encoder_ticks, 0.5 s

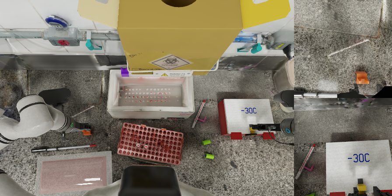R joints 5 54 -71 -104 -95 -106 194, 249 -427 144, 15 1 -99, 1 -100 0, 37. L joints -36 -60 106 118 93 102 -246, 239 270 97, 1 0 -100, 14 -99 0, 45. Camera 149 5 845, 29 0 -96, 1 -100 0
2103,2664,1238,867,967,842,4253,37,1636,1364,3258,3393,3107,3204,-749,45

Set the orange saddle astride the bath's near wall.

2103,2664,1238,867,967,842,4253,36,1670,1308,3320,3373,3198,3165,-711,46
